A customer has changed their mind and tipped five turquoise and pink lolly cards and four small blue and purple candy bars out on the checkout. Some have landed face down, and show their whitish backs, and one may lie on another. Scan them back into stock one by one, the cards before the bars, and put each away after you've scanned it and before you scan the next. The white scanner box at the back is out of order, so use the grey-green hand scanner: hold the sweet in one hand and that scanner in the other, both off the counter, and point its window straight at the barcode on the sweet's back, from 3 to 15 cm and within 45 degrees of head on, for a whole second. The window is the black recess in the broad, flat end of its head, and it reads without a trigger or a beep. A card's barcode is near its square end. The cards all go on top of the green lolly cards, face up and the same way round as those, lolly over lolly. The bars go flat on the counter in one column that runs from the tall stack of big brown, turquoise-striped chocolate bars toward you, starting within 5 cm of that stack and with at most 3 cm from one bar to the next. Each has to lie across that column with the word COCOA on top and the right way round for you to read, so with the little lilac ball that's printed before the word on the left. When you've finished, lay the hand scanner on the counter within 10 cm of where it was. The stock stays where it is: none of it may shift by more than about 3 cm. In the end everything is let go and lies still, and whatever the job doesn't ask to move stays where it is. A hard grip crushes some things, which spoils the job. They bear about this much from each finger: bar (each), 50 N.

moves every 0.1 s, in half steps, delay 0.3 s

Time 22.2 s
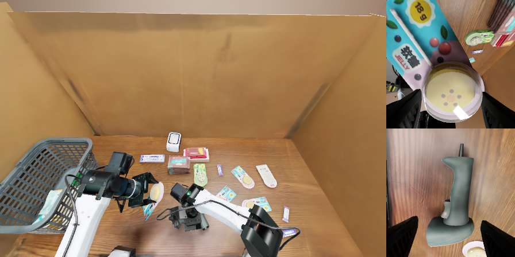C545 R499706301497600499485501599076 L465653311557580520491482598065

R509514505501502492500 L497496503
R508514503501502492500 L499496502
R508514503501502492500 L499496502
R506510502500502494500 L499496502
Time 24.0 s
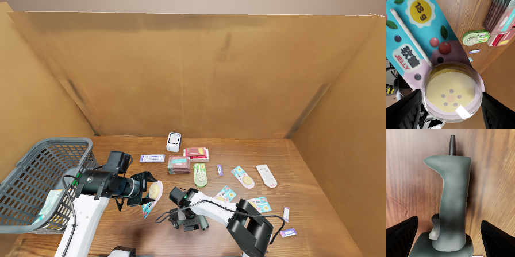C545 R499720303500600501487499599076 L464652313556580522491479597065

R500508500
R500504500502498501494
R500502500502498501494
R500502500500498500489
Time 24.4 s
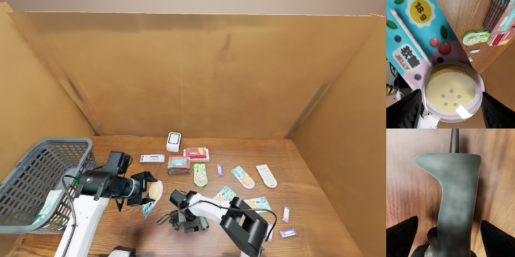C545 R499724303501600500487500599076 L464652312556580522491479597065

R500502500499500502489
R499500502499500502489
R500500500499500502489
R500500500500500500489
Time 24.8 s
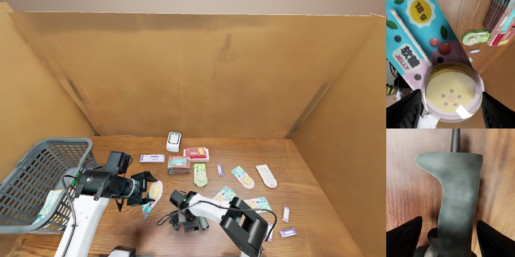C545 R499724303501600501486499599061 L464652312556580522491479597065

R500500500500500500489
R500500500500500500489
R500500500499500502494
R500500500500500500494
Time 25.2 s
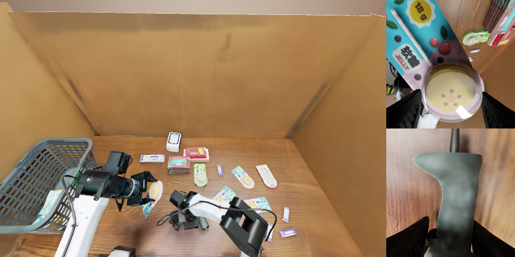C545 R499724303501600501486499599049 L464652312556579522491479597065

R500500500500500500494
R499500502500500500504
hold
hold
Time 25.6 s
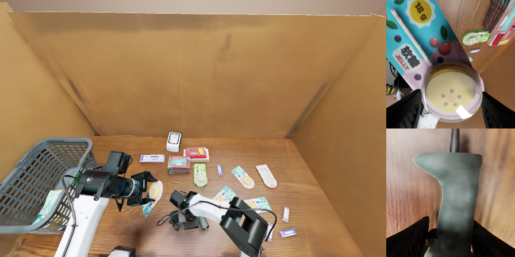C545 R499724303501600501486499599049 L464652312556579522491479597065

R491474507503500503500
R482448513505500508500
R479426516507502511500
R473406522508506514500
R459406536504530523500
R450418548498552529500
R448428555484582530500
R447432557476600531500
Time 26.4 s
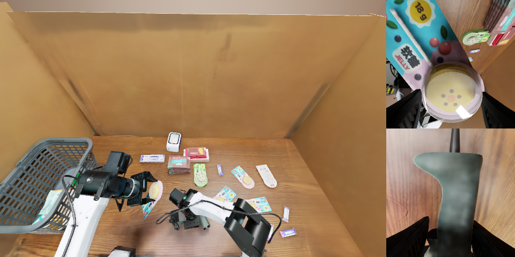C545 R499716303501600500488500599049 L464652312556579522491479597065

R441440557465610530500
R443446551458614527500
R440442552454614528500
R437436554453614529500
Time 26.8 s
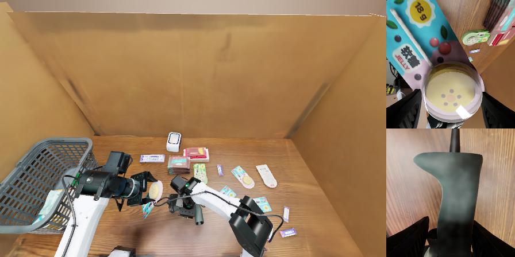C545 R493708312487599495531509595049 L464652312556579522491479597065

R434430557449612528500
R432426556445610529500
R440432548450594526500
R449436539455580524500
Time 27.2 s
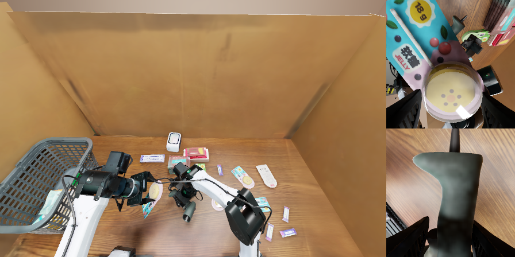C545 R486702321472595485573531560049 L464652312556579522491479597065

R464448523468554518500
R473458516478534513500
R481466510488518510500
R485470512492512510500
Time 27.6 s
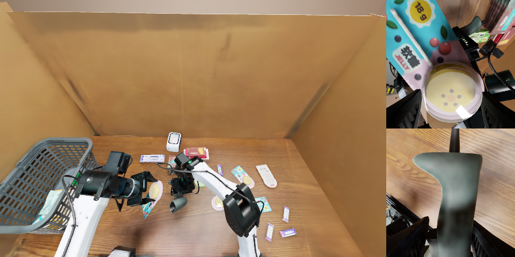C545 R480697328457589482587546519049 L464652312556579522491479597065

R488472510497508509500
R488472510498506510500
R490476509499504508500
R493482506500502506500
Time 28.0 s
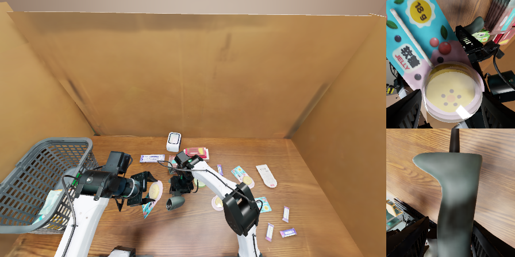C545 R478695328455587480587547510049 L464652312556579522491479597065

R497490503
hold
hold
hold
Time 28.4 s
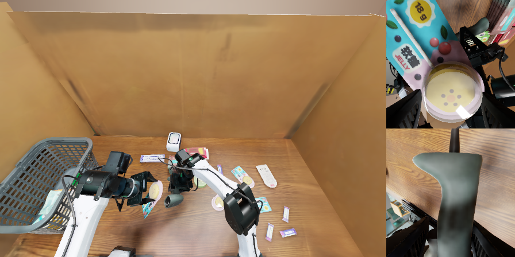C545 R477693329452585481586551508049 L464652312556579522491479597065

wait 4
R516490487506496500500 L504504506503506503500
R531480475513492500500 L508510514504510506500
R587506428524478488500 L522530544515532518500
R631532393536464477500 L535552573522552532500
R657572377540448461500 L542576601528572545500
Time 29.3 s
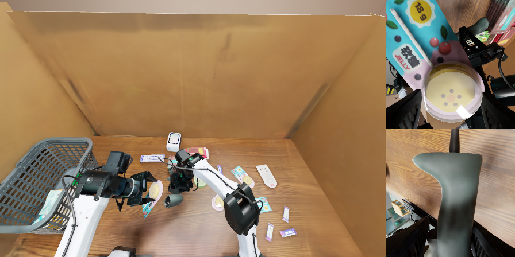C545 R478693327452585480586550509049 L464651313557579524491477597065

R654602384541436451500 L540586611534584551500
R629612411540428444500 L544586612539592555500
R605608430541422442500 L547586609543598556500
R570584466537430452500 L558584596544604555500
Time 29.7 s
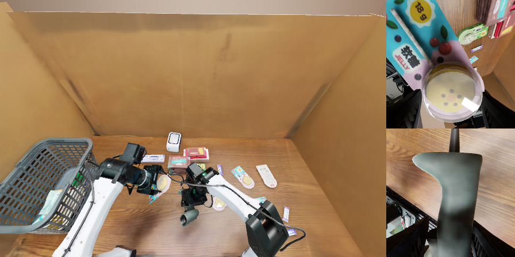C545 R500700309466593486588536531049 L472660328551584518526466590065

R552564487532442459500 L568586587542606554500
R535548502524460470500 L582586571539608555500
R529546502515476478500 L594586563539608555500
R529552498507486481500 L602588553537610554500
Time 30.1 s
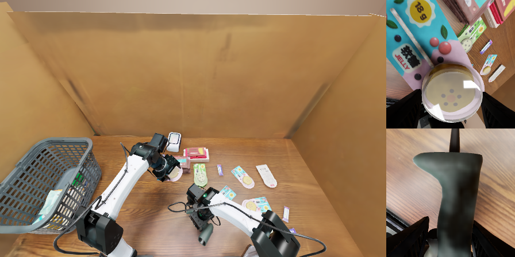C545 R510714299491599494576511564049 L484672345538591513573461557065

R526556493504490484500 L606588548536610554500
R523546489501490485500 L599602543532602552500
R524536488501492485500 L587614541530596552500
R521524489503492486500 L553626530521570540500
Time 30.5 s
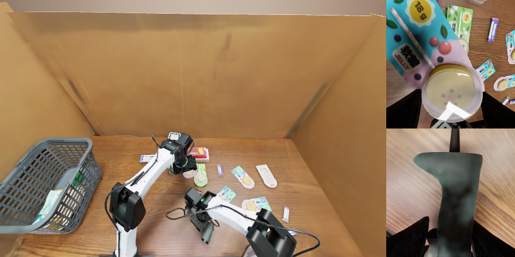C545 R511719301495600499572504569049 L503684354525596514597475501065

R521522489502492488500 L526630522514548531500
R521520489502492488500 L500610506506526524500
R521520489502494488500 L487600495499514521500
R519518490502494488500 L483588489496506518500
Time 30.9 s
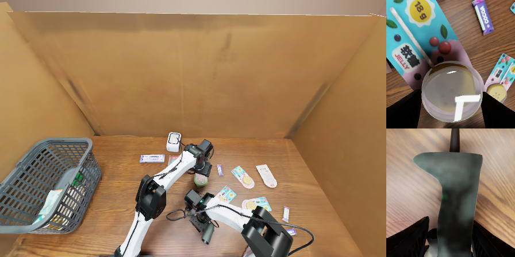C545 R511721300496600499572503570049 L517700359517596520591492460065

R519518490502494488500 L485578488496504516500
R515514493502494490500 L485566488494502515500
R511508498500496494500 L486556486494502515500
R506504500 L488550487495502513500
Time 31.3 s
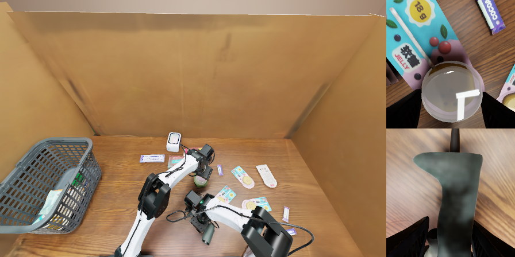C545 R512723299498600500571501571049 L517709361515597521589495455065

L488546487495502513500
L488544487495502513500
L488542487495502513500
L488542487495502513500
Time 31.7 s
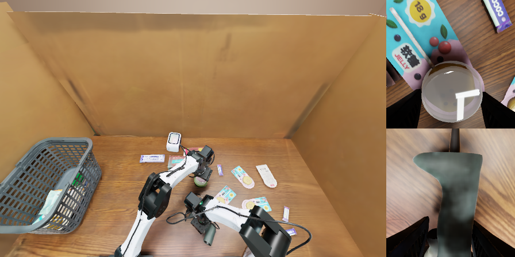C545 R514724299501600500569499572049 L517711361515597521589496455065

L490538488496502511500
L495524492497502508500
L500508496
hold
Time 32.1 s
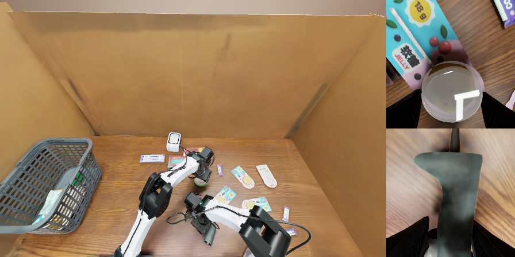C545 R514724299501600500569499572049 L515715359511598519589499455065

hold
hold
hold
R501500498500500500528 L502498501501500498523
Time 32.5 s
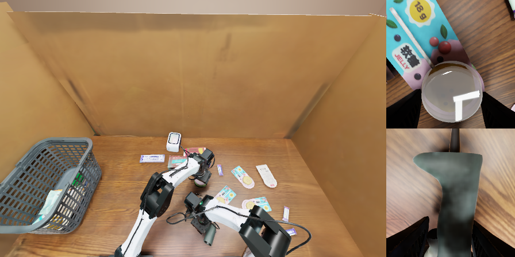C545 R514724299501600500569499572049 L515716359509598519589500454065

R499500497500500500528 L502498501501500498523
R501500498500500500515 L500498500501500498512
hold
hold
L502494501
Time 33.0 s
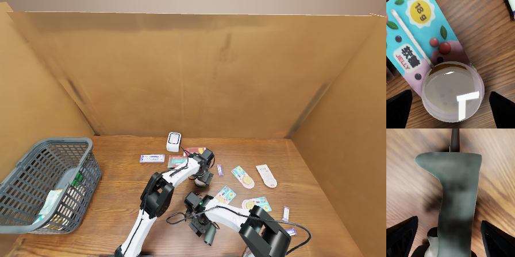C545 R514724299501600500569499572076 L515717359509598519589500454087

R489476507504500506500 L506468507503500497500
R482452515507500509500 L508442512507500494500
R481406516509500510500 L508398512507500492500
R476368519510500512500 L510360512510500491500
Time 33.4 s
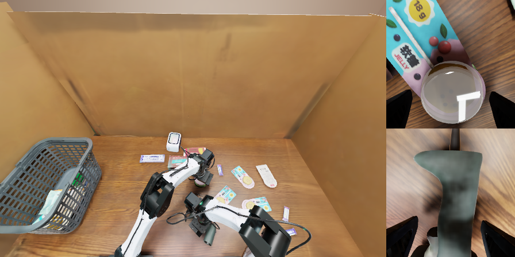C545 R514724299501600500569499572076 L515717359509598518589501454087

R486368527512502515500 L520356510516490474500
R502388530512504515500 L531366509522482457500
R551440540508512512524 L540406491515466435510
R589476554507518511524 L543446471504454420510
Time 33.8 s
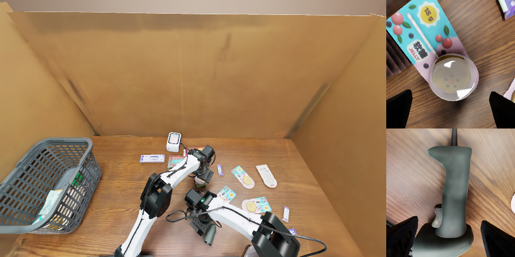C545 R515709299501600500569499572076 L515705359510598520589500455087

R624502550503520510511 L543486454484452411505
R637518538500516506500 L544508446472456409500
R636518542501514509500 L546502445463464405500
R632512547505510510500 L546490445459470404500
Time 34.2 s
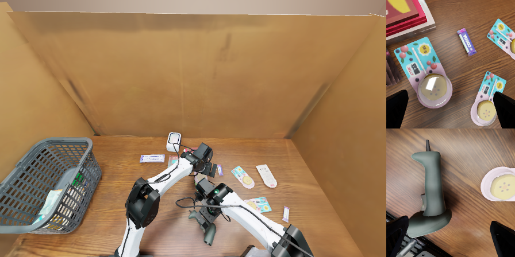C545 R529703306498600503579500562099 L523695360541583538590470469096

R633510560508508512500 L550472446455482402500
R632512570508508512500 L552464447453492402500
R633510590511508510500 L554464447449504407500
R635498614518508509500 L552476447445516413500
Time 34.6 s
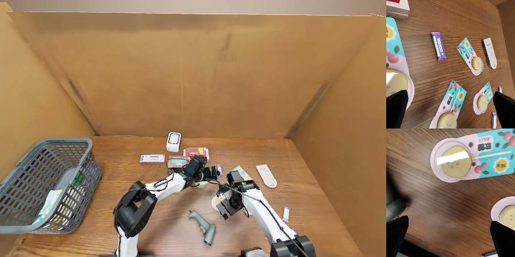C545 R554706314495600505588502547099 L531697355572556541566426486096

R640494635521510506500 L552504445440530425500
R643496643519512505500 L551526444437540434500
R647498650520516503500 L552526445440548444500
R650498654521518501500 L553518449443554451500
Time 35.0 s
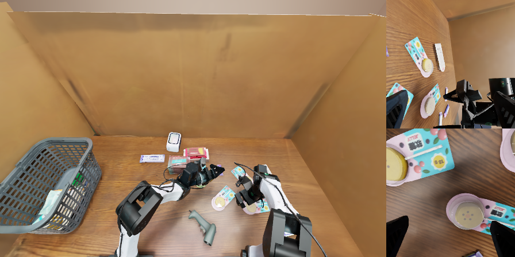C545 R578710329492599508593504537099 L540686351593514533517402493096

R648496647522520499500 L548502462454548464500
R642498636520522499500 L538494472463542473500
R610498600515518499500 L537492482475528487500
R579500570511514500500 L540494489482518496500
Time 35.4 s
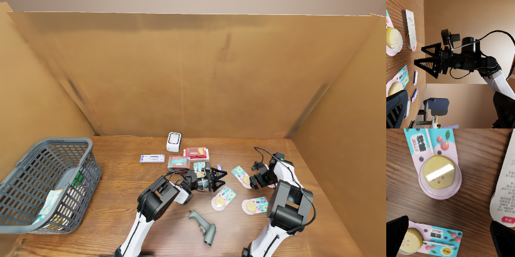C545 R603712354494598518596501527099 L547689344599488512487402514096

R544510538508510503500 L533496493488512498500
R524522522506508502500 L524498498494508500500
R515520512505506504500 L514506503494504500500
R512514507503506503500 L509506503
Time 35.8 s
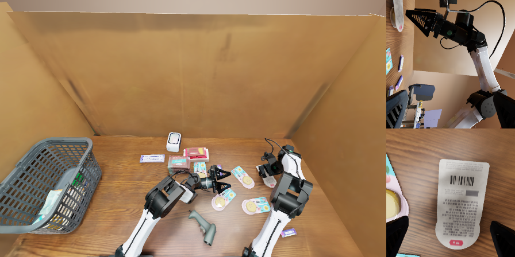C545 R616714367497597522598499521099 L552686342598482503482405524096

R509510503502506505500 L508506503
R509508503503506503500 L508504503
R510508502503506503500 L508504503
R508508501500506504500 L508504503
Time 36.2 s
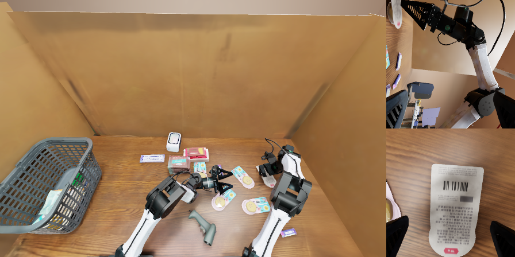C545 R617715368497597523598498521099 L553686342598483502482405526096

R505510498500504504500 L506504500
R505508498 L504502500
R504504500
hold
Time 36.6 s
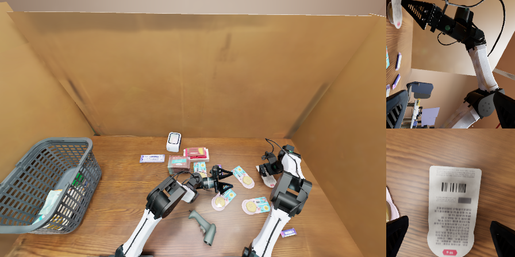C545 R618716368497597524598498520099 L554687342598482502482405526096

hold
hold
hold
hold
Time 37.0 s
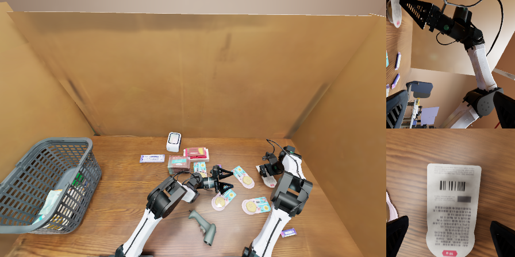C545 R618716368496597524598499519099 L554687342598482502482405527096

R502506501
R504514501
R502534501499502502500
R501554496
R496556492
R493546489495500502500
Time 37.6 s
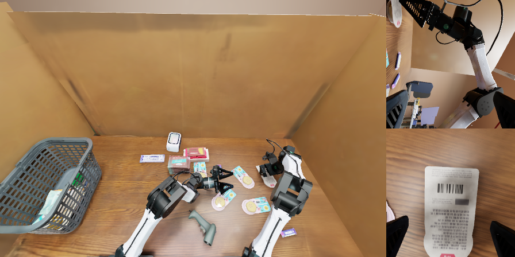C545 R619717369497596526598498518099 L554687342598482502482405527096

R495524492
R496510494
R498506495
R498506495
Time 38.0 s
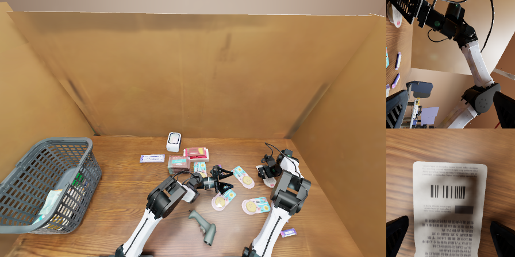C545 R619725369496597525598499518099 L554687342598482502482405527096

R498506495497500501495
R496506494497500501495
R498506495497500501492
R498504495498500499492
R499502497498500499492
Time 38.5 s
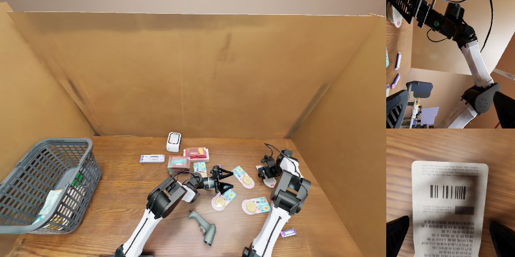C545 R619725369496597525598499518095 L554687342598482502482405527096

R499500497498500499492
R502496501501500498492
R502496501501500498492
R502498501500500500492
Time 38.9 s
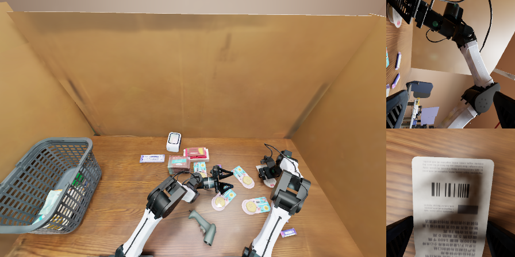C545 R619726368496597525598500518083 L554687342598482502482405527096

R502498501500500500492
R502496501501500498495
R502496501501500498495
R502498501500500500506
